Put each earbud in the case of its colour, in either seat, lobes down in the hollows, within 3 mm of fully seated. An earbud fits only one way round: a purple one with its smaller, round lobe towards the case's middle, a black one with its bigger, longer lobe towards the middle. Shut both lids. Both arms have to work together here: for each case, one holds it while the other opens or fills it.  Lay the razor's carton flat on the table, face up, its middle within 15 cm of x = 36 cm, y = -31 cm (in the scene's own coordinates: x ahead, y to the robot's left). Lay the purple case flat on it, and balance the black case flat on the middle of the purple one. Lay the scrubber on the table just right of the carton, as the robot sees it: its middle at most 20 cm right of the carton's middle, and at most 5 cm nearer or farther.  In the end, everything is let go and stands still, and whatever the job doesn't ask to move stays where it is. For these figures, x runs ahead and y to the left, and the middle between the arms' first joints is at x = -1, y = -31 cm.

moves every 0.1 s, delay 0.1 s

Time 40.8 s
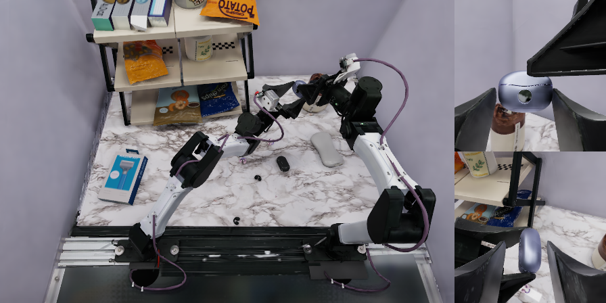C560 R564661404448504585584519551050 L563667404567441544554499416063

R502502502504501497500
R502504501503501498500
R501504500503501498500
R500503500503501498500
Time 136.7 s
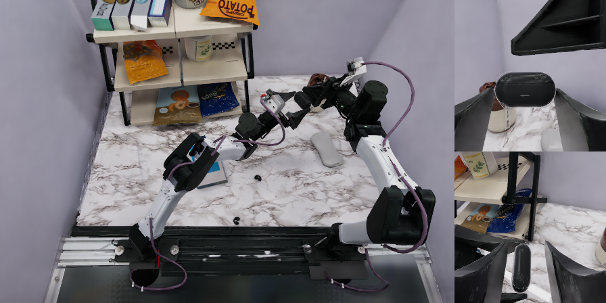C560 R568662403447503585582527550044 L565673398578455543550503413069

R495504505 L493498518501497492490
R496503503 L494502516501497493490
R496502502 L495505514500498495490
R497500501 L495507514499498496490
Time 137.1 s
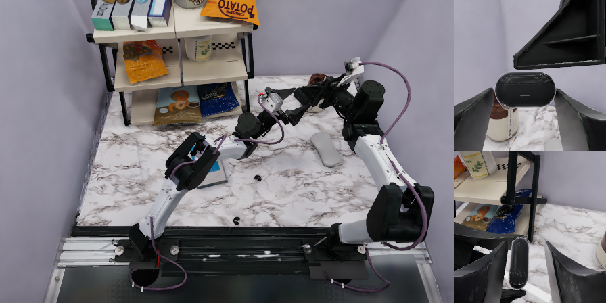C560 R567663404448503585582527550044 L564671399575450543551502414069

R497500501 L495508513499498497490
R497500501 L495508513499498497490
R497500501 L496508512
R497500501 L497506508
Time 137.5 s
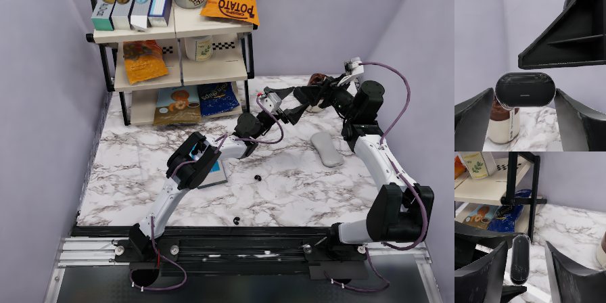C560 R567663404448502585582527550044 L563672402574449544552501415069

L499501503
L500496499
L501495498
L501497498
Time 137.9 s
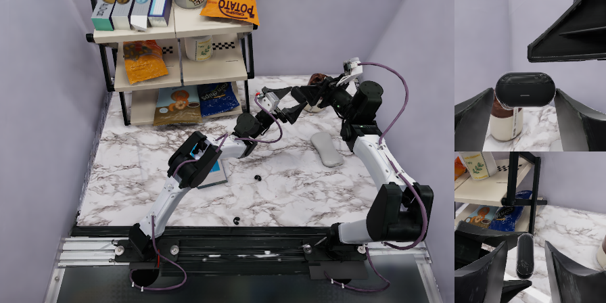C560 R566663405448501585582526550044 L562673403573448545553499415069

L501499498
L501500498
L502500498
L501500498
L501500498
L501500498
L501500498
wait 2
R498505499500499499500
R496508499
R494510499
R495506500
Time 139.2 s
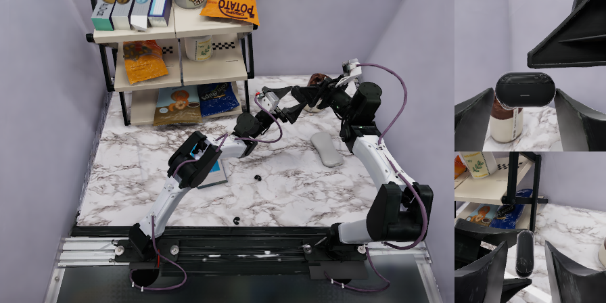C560 R565666404447503585582528550044 L562673403573448545553500415069

R498504500
R500503500503501498500
R501504500503501498500
R500503500503501498500
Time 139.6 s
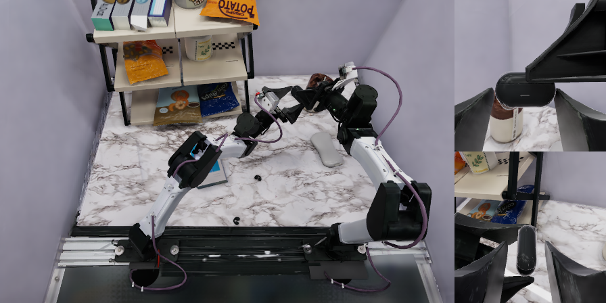C560 R564669404447503585582528550044 L562673403573448545553500415069

R500501500503501499500
R500499501503500499500
R501498501503500499500
R501496501503500499500
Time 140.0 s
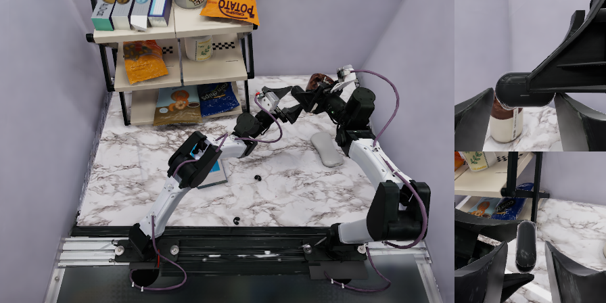C560 R564670404447503585582528550044 L562673403573448545553500415069

R501497501
R501497500
R501498500
R501498500
